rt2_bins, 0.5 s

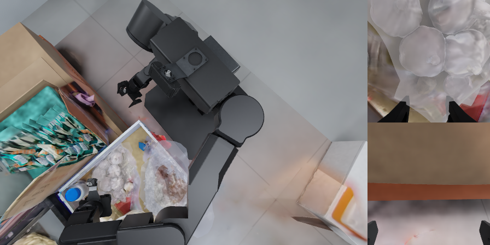R 360 -268 -191, 83 -9 -56, -1 -99 16, 99. L 645 110 59, -5 -15 -99, -83 56 -4, 37. Base. Camera 288 168 801, -10 -11 -99, -76 65 0

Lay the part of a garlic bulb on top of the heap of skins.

0 128 128 128 128 128 128 2 136 133 119 130 123 129 163 128 128 128
